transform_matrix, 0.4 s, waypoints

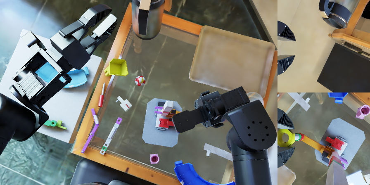R 341 -137 148, 0 3 -100, 76 64 2, 35. L 444 179 429, 89 -45 1, 17 36 92, 29. Camera 172 16 1086, 18 6 -98, 31 -95 0
right matrix: -0.644 0.765 -0.002 0.341 0.764 0.644 0.031 -0.137 0.025 0.019 -1.000 0.148; gripper: 0.035
left matrix: 0.418 0.170 0.892 0.444 0.816 0.361 -0.451 0.179 -0.399 0.917 0.012 0.429; gripper: 0.029

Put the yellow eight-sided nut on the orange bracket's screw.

right matrix: -0.643 0.766 -0.004 0.340 0.766 0.643 0.024 -0.135 0.021 0.013 -1.000 0.136; gripper: 0.000
left matrix: 0.418 0.170 0.892 0.444 0.816 0.360 -0.452 0.179 -0.398 0.917 0.012 0.429; gripper: 0.030
